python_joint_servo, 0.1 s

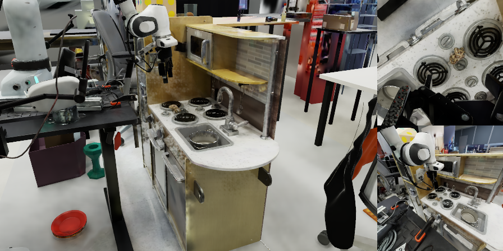R joints 8 29 -3 -129 0 166 37, 561 51 249, 11 0 -99, 51 86 6, 84. Camera 185 -1300 626, 31 86 -40, 94 -34 0
arm.servo_j([0.139, 0.506, -0.049, -2.256, -0.004, 2.891, 0.646])
arm.gripper.move(0.084)

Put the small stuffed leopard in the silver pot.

arm.servo_j([0.197, 0.635, -0.087, -2.161, -0.010, 2.940, 0.718])
